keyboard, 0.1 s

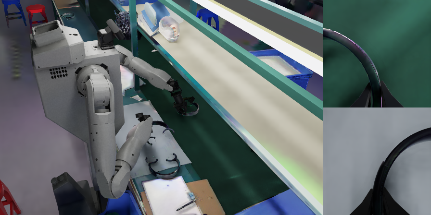R -123 1227 1513, -18 82 55, 95 -1 33, 12. L 158 1247 1757, 40 90 -18, -37 -2 -93, 12. Camera 1304, 0 56 83, 100 0 0

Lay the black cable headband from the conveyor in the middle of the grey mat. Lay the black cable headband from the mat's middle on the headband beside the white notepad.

R> d2 r2 s5 e1 x12 L> a8 f1 s6 e1 x12
